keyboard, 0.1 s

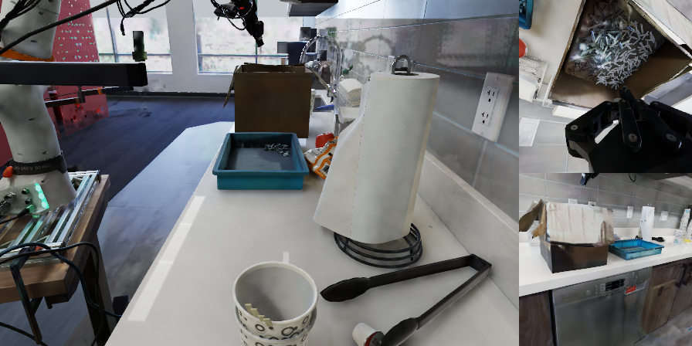R 2 22 1335, 37 88 31, -48 -11 87, 5. Camera 380, 0 39 92, 100 0 0

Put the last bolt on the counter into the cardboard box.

> x4
